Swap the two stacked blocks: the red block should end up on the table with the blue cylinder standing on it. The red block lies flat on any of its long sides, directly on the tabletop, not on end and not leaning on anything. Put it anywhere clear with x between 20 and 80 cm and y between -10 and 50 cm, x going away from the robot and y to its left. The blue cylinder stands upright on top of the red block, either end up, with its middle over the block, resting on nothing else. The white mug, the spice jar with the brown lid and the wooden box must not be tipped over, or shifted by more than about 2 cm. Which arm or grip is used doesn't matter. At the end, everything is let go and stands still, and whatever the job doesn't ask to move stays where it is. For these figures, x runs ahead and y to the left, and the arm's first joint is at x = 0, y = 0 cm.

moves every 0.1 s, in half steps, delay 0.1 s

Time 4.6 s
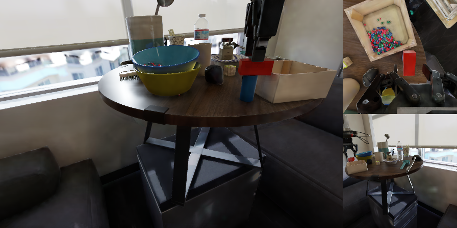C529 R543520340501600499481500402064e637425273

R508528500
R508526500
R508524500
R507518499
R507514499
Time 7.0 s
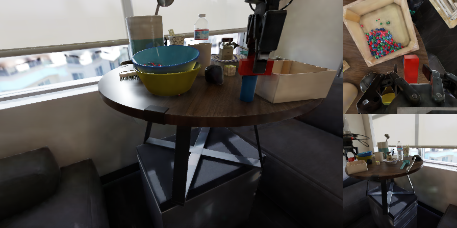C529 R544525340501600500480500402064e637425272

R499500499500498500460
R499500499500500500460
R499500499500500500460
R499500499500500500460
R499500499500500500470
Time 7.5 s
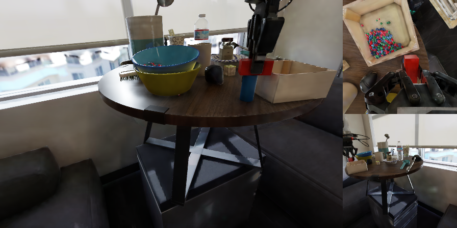C529 R544525340501600500481500402030e637425272

R499500499500500500470
R499500499500500500470
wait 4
R500482500
R500464500
R472460492500506500490
R446458481500510500490
R436466471497514497490
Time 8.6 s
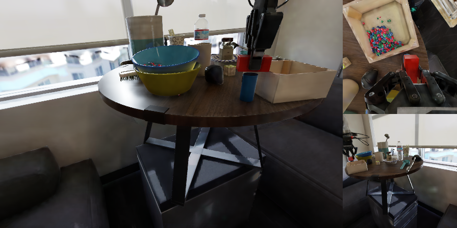C529 R541521340499600502481502402030e637425272

R423484464494518497490
R413502463493520496490
R416510466491520497490
R426538473491520497490
R440558481491520497490
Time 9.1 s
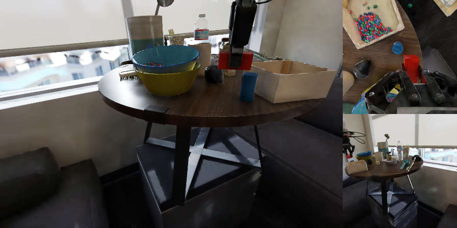C529 R530521335499600503474503403030e632425274

R453568488493520499490
R465552493494516500490
R476546496497512500490
R483540497499508501490
R489538497499506501490
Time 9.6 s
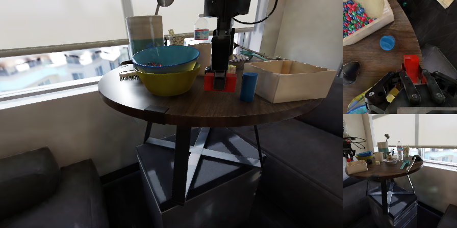C529 R524531333500600500467500406030e624425280

R493536496500506500490
R494532497500506500490
R494528497500506500490
R496524499
R496524499
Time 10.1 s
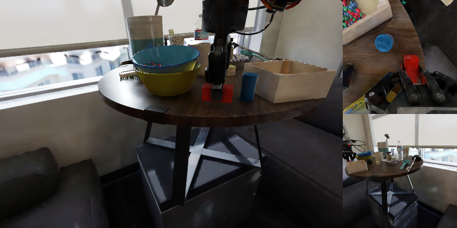C529 R523536333500600499467500406030e622425282

R496524499
R496520499
R496514499
R497510500
R497506500
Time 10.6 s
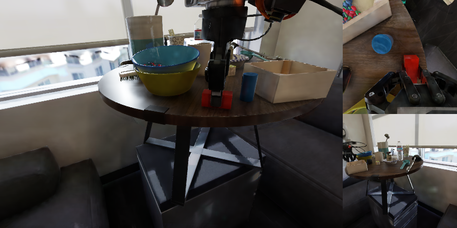C529 R523539333500600499467499406030e621425283

R497504500
R497504500
R497504500
hold
hold
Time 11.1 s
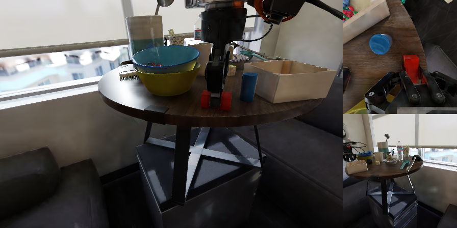C529 R523540333500600500465500406030e621425283

hold
hold
R501500501500500500534
R501500501500500500534
R500500500500500500534
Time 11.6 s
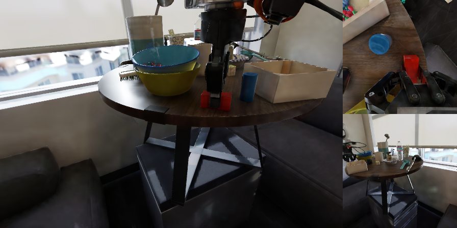C529 R523540333500600500465500406034e621426283

R500500500500500500525
R500498500500500500516
R500498500500500500507
hold
hold
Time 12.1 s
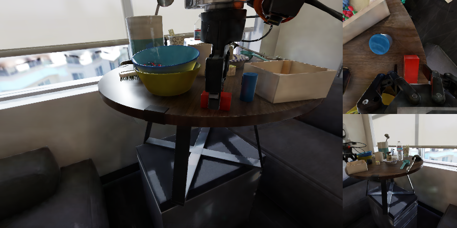C529 R523540333500600500465500406064e621425283

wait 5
R500450500
R500402500
R518376504500484500500
R540368508499468499500
R568402513497456497500
R581440515496456496500
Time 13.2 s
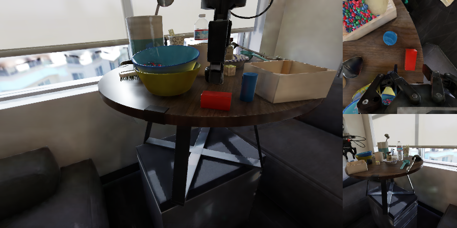C529 R525523336499600502474502404064e627425279

R582472513494460497500
R564492503494470497500
R558506498494472497500
R551510494494476497500
R545512494496476499500
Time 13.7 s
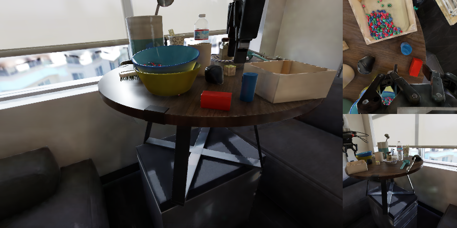C529 R534520340500600502490502401064e633425276

R541510495496480499500
R535508495497482500500
R531508497497484500500
R530506498499484501500
R528506500499484501500
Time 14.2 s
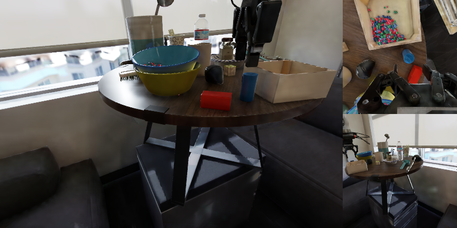C529 R539522341501600501499501400064e635425275

R525506500499484501500
R520504497499488501500
R514502497500490503500
R510500496500492503500
R508500497500494503500
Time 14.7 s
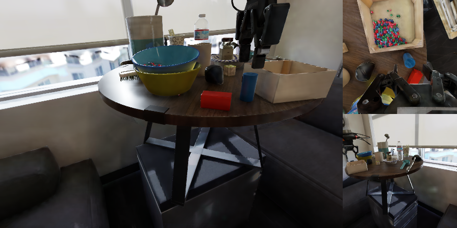C529 R542523341501600500503500400064e636425274

R508500497500494503500
R507500496500494503500
R507500496
R506500497
hold
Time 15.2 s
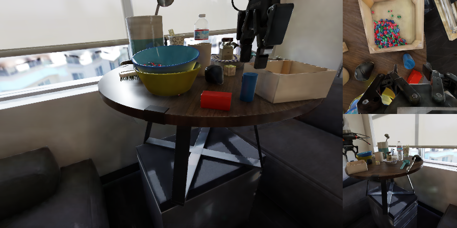C529 R543523341501600500506500400064e637425273

hold
hold
hold
R496500499
R496500499
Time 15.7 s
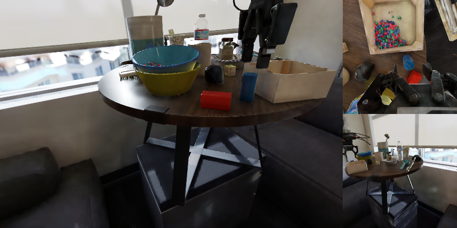C529 R543523341500600500506500400064e638425273

R496500499
R496500499
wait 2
R497516500
R496530499
R496540499
R496544499
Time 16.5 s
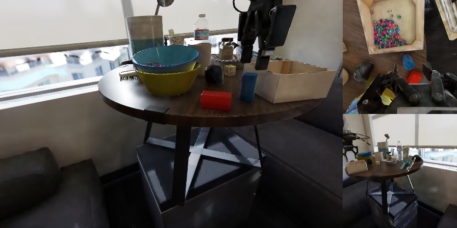C529 R543525341499600500506500400064e637425273

R496540499
R497532500
R499528499
R499526499
R499524499
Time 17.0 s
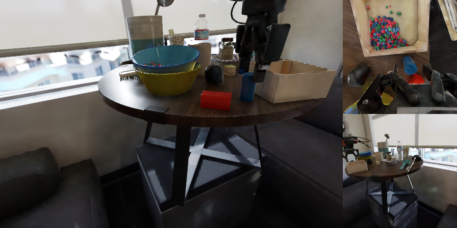C529 R542530340500600500506500400064e635425274

R499522499
R499516499
R499512499
R499508499
R499506499
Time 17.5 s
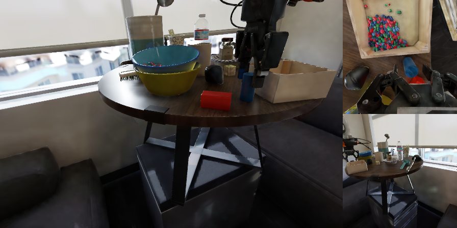C529 R542532340500600500506500400064e635425275

R499506499
R499506499
R499506499
R499504501
hold
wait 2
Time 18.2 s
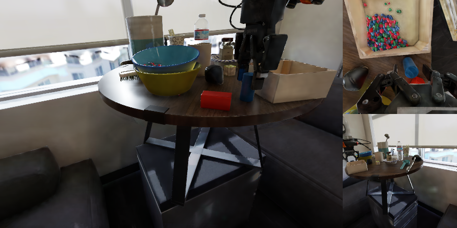C529 R542533340500600500507500400064e634425275

hold
hold
R500498500500502500460
R500498500500502500460
R500498500500500500460
R500498500500500500460
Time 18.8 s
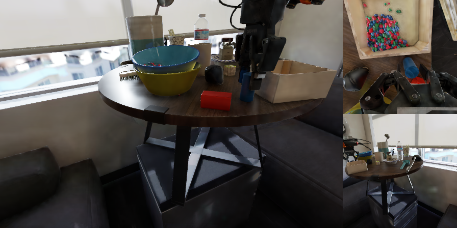C529 R542533340500600500506500400041e634425275

R500498500500500500460
R500498500500500500469
R500498500500500500470
R500498500500500500470
R500498500500500500470
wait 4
R500464500
R500428500
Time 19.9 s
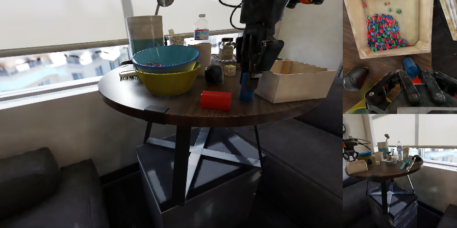C529 R542533341499600500506500400030e634425275

R484408490
R471400481
R452428469
R442458463
R442484463496500496490
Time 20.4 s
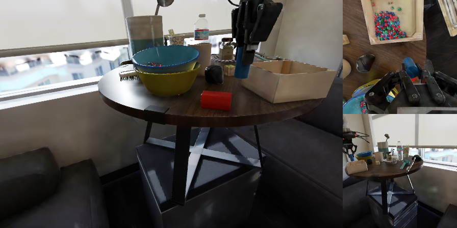C529 R536519340498600502506502400030e635425274

R454500472494500494490
R462512479494500494490
R469516483494500494490
R473516485494500494490
R474516486496500496490
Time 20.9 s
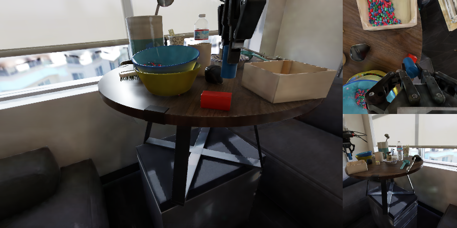C529 R528519335498600502506502400030e631425276

R477514486
R479512488
R479512490
R477512492
R480510495
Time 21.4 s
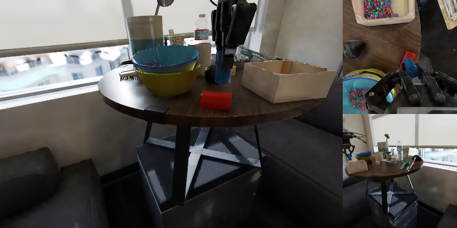C529 R525520334499600501506501400030e629425278

R484508496
R489506497
R490504499
R491504497
R493504499
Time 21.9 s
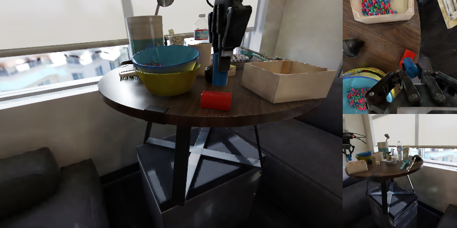C529 R524521333500600500506500400030e627425279

R494504500
hold
hold
hold
hold
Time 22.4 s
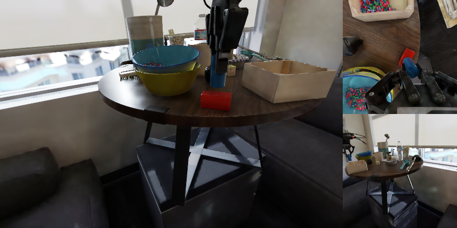C529 R523521333500600500506500400030e626425279

R503498503
R503498503
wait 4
R503506500
R503512500
R503518500
R503524500
R504530499
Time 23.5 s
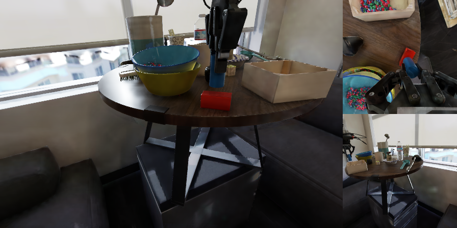C529 R522522333499600500506500400030e626425280

R504530499
R506524500
R506516500
R506510500
R506508500
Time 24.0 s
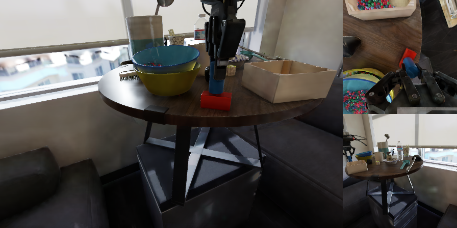C529 R522525333500600500506500400030e625425280

R506508500
R506508500
R504504499
hold
hold
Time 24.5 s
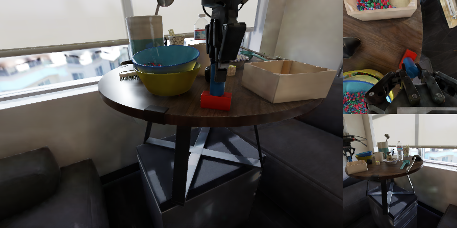C529 R523526333500600500506500400030e625425280

hold
R501498499500500500534
R501498499500500500534
R501498499500500500534
R501498499500500500525
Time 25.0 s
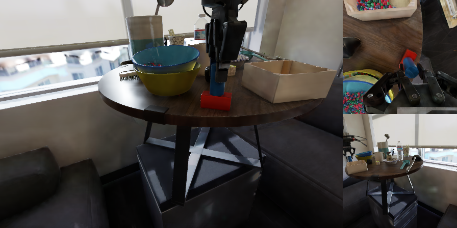C529 R523526333500600500506500400048e626425280

R501498499500500500516
R501498499500500500506
hold
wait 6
R500460500
R500420500
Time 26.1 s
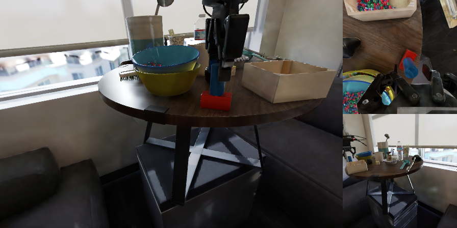C529 R523526333500600500506500400064e626425280

R500384500
R501360499
R501394499
R501436499
R500476500496500496500
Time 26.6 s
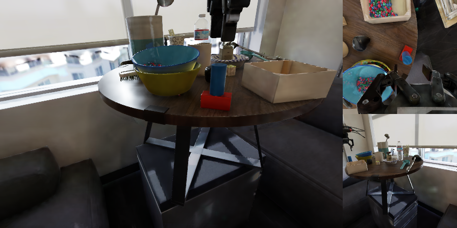C529 R523507333498600502506503400064e630425277

R500498500494500494500
R497502503496500496500
R493502504
R493500504
R497498503
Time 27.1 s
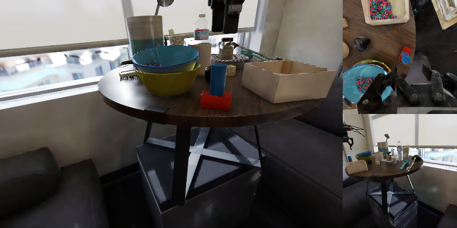C529 R523506333500600501506501400064e629425277

hold
hold
hold
hold
hold
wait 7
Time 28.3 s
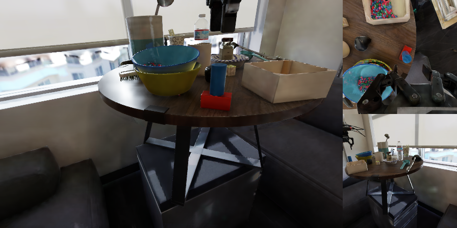C529 R523506333500600501506501400064e629425278

hold
R501504499
R501504499
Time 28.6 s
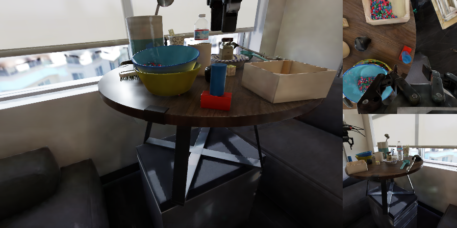C529 R523506333500600501506501400064e629425277

done
